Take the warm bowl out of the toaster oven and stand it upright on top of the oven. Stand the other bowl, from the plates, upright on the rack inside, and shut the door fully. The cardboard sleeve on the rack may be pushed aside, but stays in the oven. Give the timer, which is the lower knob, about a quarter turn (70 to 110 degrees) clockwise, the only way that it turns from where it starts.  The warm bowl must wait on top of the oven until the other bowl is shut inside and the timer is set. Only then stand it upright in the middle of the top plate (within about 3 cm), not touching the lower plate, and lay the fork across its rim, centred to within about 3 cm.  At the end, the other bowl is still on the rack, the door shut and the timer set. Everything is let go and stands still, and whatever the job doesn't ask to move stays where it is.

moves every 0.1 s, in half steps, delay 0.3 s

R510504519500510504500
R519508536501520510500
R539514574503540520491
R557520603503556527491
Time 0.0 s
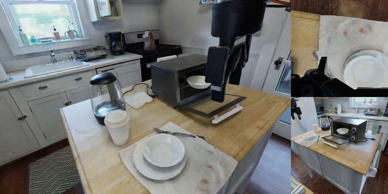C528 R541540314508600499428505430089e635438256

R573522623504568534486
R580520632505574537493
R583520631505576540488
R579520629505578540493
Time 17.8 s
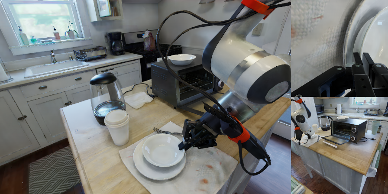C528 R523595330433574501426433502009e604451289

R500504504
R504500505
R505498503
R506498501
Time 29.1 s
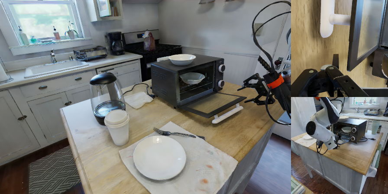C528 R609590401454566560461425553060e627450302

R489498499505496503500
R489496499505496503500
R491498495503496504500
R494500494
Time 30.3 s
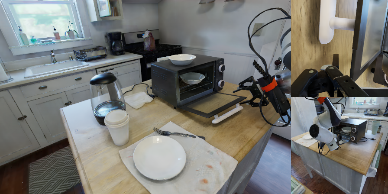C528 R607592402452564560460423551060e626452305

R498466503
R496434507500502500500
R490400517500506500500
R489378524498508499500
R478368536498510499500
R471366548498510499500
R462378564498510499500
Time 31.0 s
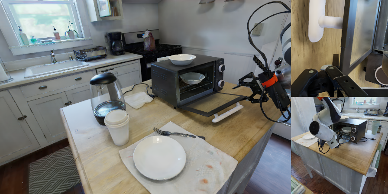C528 R606584404452564560460423550061e627449301

R456392574498510499500
R452412583497510501500
R450428589497512501500
R452446590497512498500
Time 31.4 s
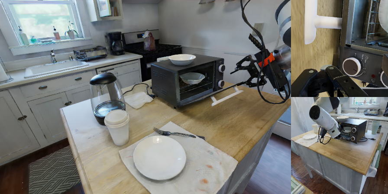C528 R602566412454563562461423550061e628446294

R454464591497512498500
R454482591497510498500
R455496594497510498500
R457506593496512495500
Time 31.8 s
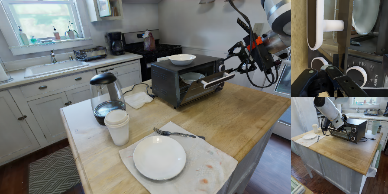C528 R595554422454563563463422551061e626446295

R457512593496512495500
R467512571497510496500
R479512550497510496500
R490510534499508497500
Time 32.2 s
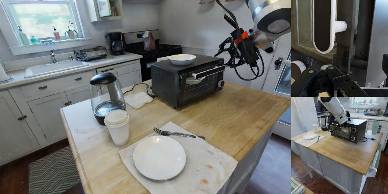C528 R589552433455563563464423552061e623449300

R496506523499508497500
R496502519499508497500
R496500516498508499500
R495502513498506499500
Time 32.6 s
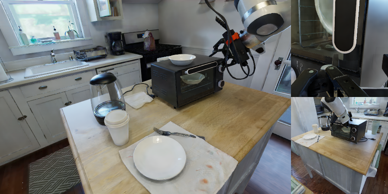C528 R587554437456564563464423553061e620452304

R495504509
R498504503
hold
hold
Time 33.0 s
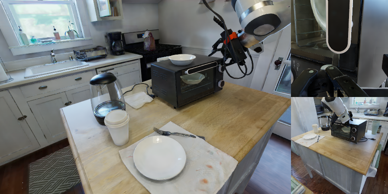C528 R586553439458564564466423554061e619453305

R504498500
R503498499
hold
hold
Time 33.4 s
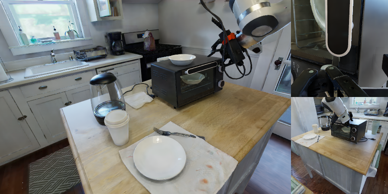C528 R586554439459565564466424555061e619454305

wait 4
R522500473501506510500
R545500447504512518500
R573504417506520531500
R591500395508522539500
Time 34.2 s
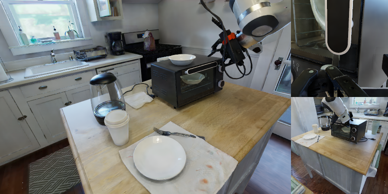C528 R587554439459564565467424555061e620453305

R590510399510526547500
R584522411514528553500
R568546435514532558500
R557566456514534561500
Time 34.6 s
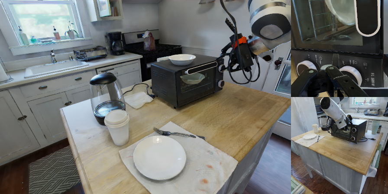C528 R598559429458558570487420558061e623450302

R550582475514536561500
R550594489513536560500
R535598515511534550500
R521596537508530543500
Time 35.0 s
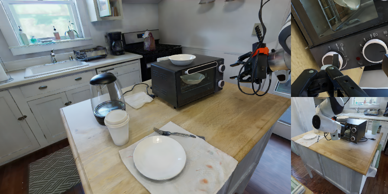C528 R607568421455540580523419553061e628450302

R495576559504520530500
R475556573504512518500
R480528564504508509500
R490510547503508506500
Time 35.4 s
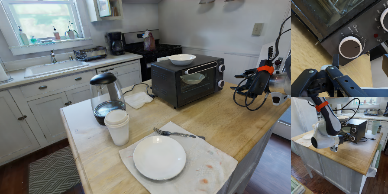C528 R610582422459527587548425546061e626458313

R502502529503508504500
R508498518503508504500
R509496512501508503500
R508498511501508503500
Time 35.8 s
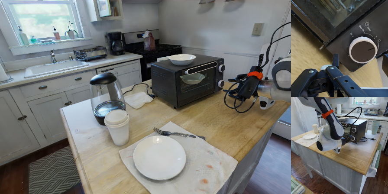C528 R607586429458525587550426545061e624464319

R507500508502506501500
R506502506
R505502503
hold
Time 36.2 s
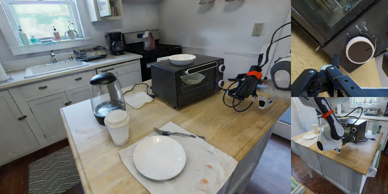C528 R607585430460524589553427543061e624464319

hold
hold
hold
hold
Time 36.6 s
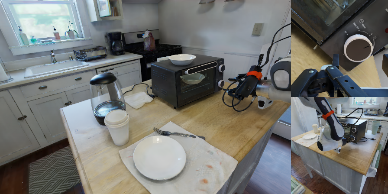C528 R608586431461524589553427543061e625464320

hold
hold
R491502511
R485504523
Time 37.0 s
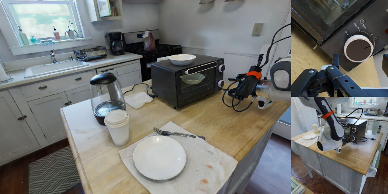C528 R608586431461524589552426543061e625465320

R479508534
R476512539
R481512530
R488510518e503512511
R494508510e503506506
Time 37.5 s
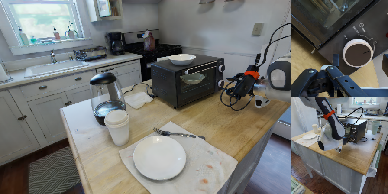C528 R606585434461523589553426542061e624466321

R500506504
R503502504
hold
R500502500498500499460
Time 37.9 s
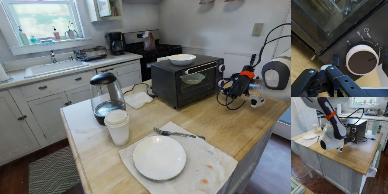C528 R604586436461523589553426542061e624467322

R500502500498500499460
R500500500500500500460
R500500500500500500460
R498500499500498500460
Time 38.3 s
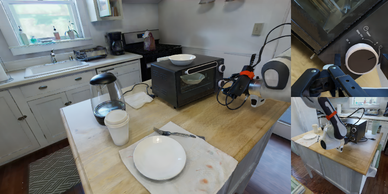C528 R604587437461524589552426543046e624467322

R498500499500498500460
R498500499500498500460
hold
hold
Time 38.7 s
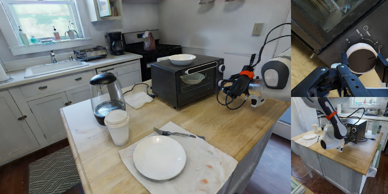C528 R605587437462524589552426542040e624467322

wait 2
R498500499485502526490
R498502499469508551490
R497502498456510574490
R497502498450512582490
R497500498447514587490
R497500498446514589490
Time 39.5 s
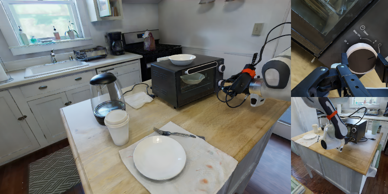C528 R604587437459526588566442548040e627467323

R498500499444514588490
R498500499444514588490
R498500499446514589490
R498500499446514589490
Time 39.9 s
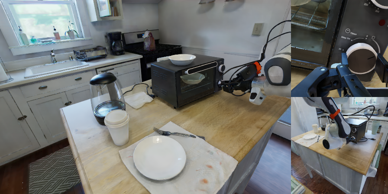C528 R604587437453528584585489552040e632467323

R498500499446514589490
R498500499447516592490
R498500499462512568490
R500500500477508542490
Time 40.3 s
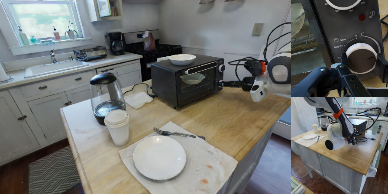C528 R604587436446529579582538542040e638468324

R500500500489504524490
R500500500494502515490
R500500500496502511490
R500500500497502510490
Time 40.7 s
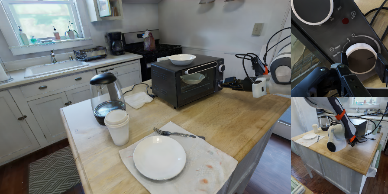C528 R604587436443527577572562532040e641469325

R500500500498502508521
R500500500500500504521
R500500500500500504521
R498500499501500503512
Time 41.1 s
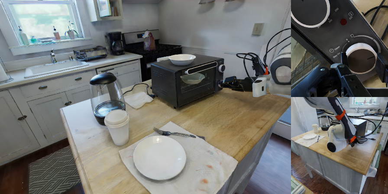C528 R604587436442526577570565530040e641469325

hold
R497500498
hold
hold
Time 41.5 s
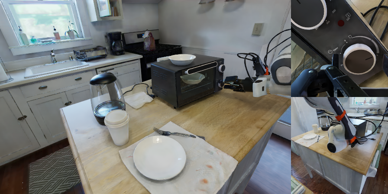C528 R604587436442525578569567529061e642469325

hold
hold
hold
hold
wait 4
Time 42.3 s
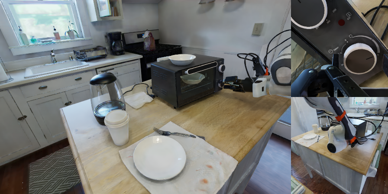C528 R604587436442525578568567530060e642469325

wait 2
R518490476
R534482450
R538456427509490480500
R535430412517480461500
R519404412527470439500
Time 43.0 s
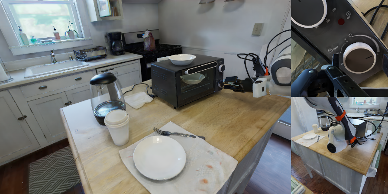C528 R605587435442525578569567529060e642468324

R504390415532464426500
R489390421537460417500
R477394426539458414500
R466402433540454415500
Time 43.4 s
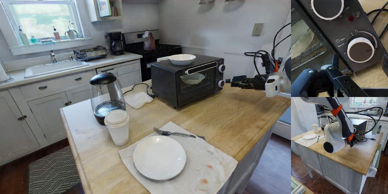C528 R609579426439530574577546544060e641459315

R461410442541452418500
R453416453542448420491
R447422464545444424491
R439426473544440426489
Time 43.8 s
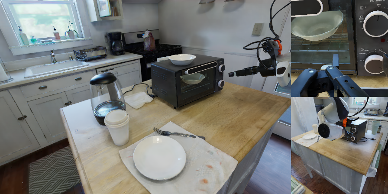C528 R604563419437540567574504567060e637449301

R436430480544440429495
R432430490544438429491
R429430497546438430495
R428428501548438430491
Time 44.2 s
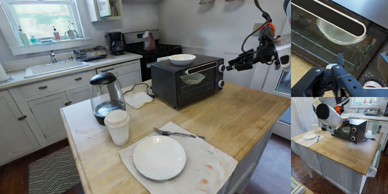C528 R594552415434550556545466583046e634444291

R429428504548438430495
R430430507550438431490
R428432510549438433495
R423458523546442438494
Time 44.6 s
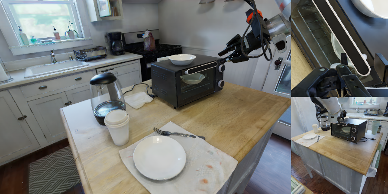C528 R581542413435561546501440580035e632442286

R419484535541446443500
R428518547532458456500
R436544558523468467500
R460544556516482479500
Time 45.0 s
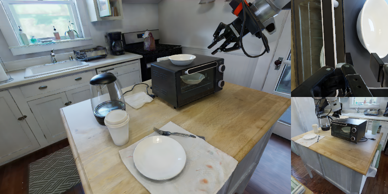C528 R569533413442571541458432560029e629442285

R478532547511490488500
R491514536508494493500
R496498528509494496500
R499492522509496496500
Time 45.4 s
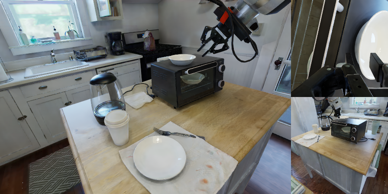C528 R562539417447575538443434550029e626444290

R499492518509496496500
R501498514506498497500
R499502511
R499504506
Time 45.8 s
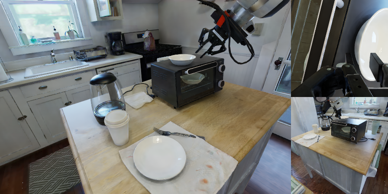C528 R561539419447575539442434547029e626445293

R500502504
hold
hold
hold
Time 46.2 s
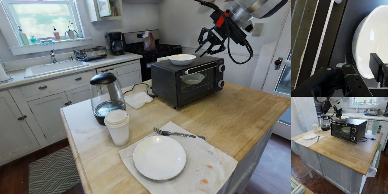C528 R561539421448575540441434546029e626446293

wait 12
R491514504
R483528511
R475536516
R472542521
R471540527
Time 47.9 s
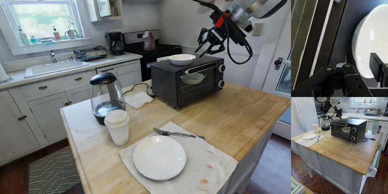C528 R561540421448575540440434546029e625446295

R470536529
R476526526
R481516522
R487508516
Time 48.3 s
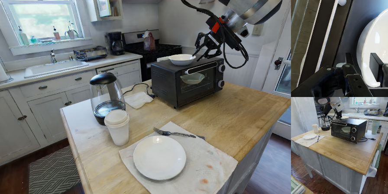C528 R558545422448576540440435546029e624448298

R490504513
R491502511
R491504509
R492504507502500501471
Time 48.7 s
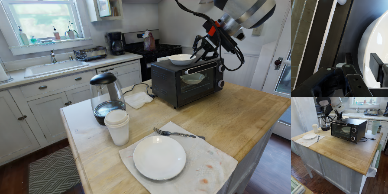C528 R557546424448576540440435546029e623449300

R494504506502500501471
R497504505500500500476
R501502503500500500486
R503500502500500500495
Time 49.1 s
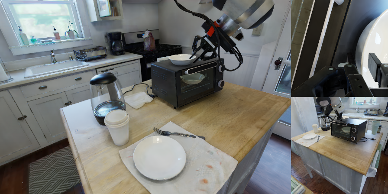C528 R556547424448575540440434546014e623450301

R504500500500500500495
R503498499500500500495
hold
hold
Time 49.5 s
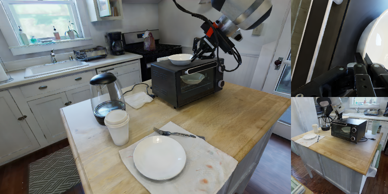C528 R555547425448575540440434546005e622450301

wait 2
R501482498
R501466498
R502452497
R499442493
R501452487
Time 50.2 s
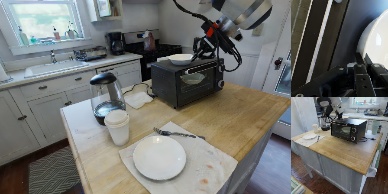C528 R556547426448575541441434545005e622450301

R500466484
R502480485493500501495
R503488483494500499495
R502492485494500499495
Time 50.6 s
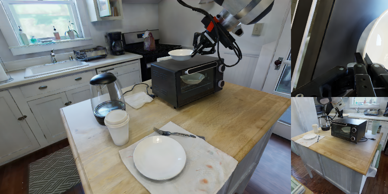C528 R556541427447574542441432544005e622449299

R502492485
R502490485
R504492489
R505496491
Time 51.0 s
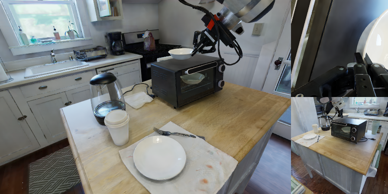C528 R555540426448574541441433545005e623449299

R504502493
R503504495
R502504497
hold
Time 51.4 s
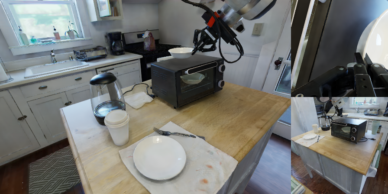C528 R556539425448575540441434546005e623448298

hold
hold
hold
hold
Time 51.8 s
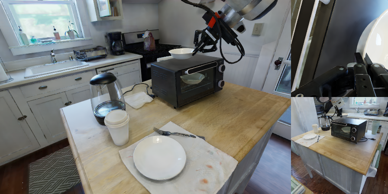C528 R556539424448575540440434546005e623447296

R489498478502494501495
R481496453502490501495
R464494409502480501495
R449488373501474503495
R441484346501470503495
R443482335503468504495
R446482330503466504495
R447482331503466502495
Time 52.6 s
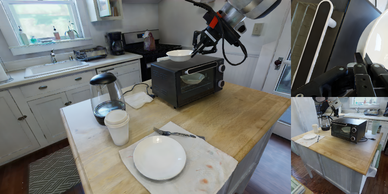C528 R549539411444576534436435540005e624445290

R450490335503466502495
R449498337503468502495
R451526345503470504495
R451550354503470504495
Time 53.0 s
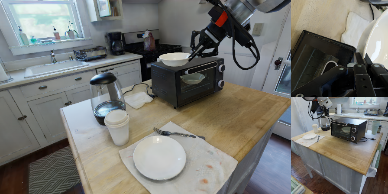C528 R540537386439576524430435529005e626441277

R456580370503474504495
R458600387503476502495
R460612400505480503495
R458620410506482501495
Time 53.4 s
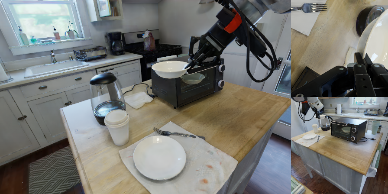C528 R532544362436575513427434519005e627439269

R454628415507482499495
R453632416507482499495
R452632421505482498495
R454632426505484498495
